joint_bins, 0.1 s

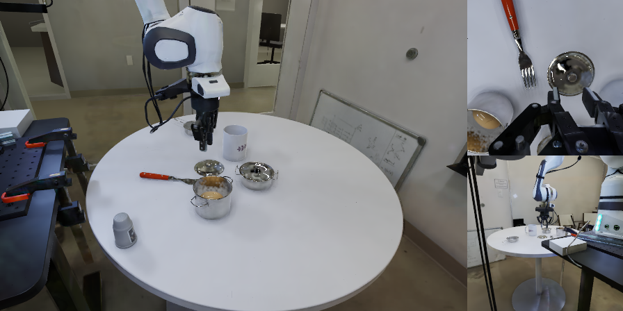R joints 12 38 -8 -125 16 163 33, 544 21 94, 2 1 -100, 67 74 2, 36. Camera 333 -599 458, 37 77 -52, 91 -41 6

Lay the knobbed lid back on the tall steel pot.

128 129 129 129 129 129 128 105
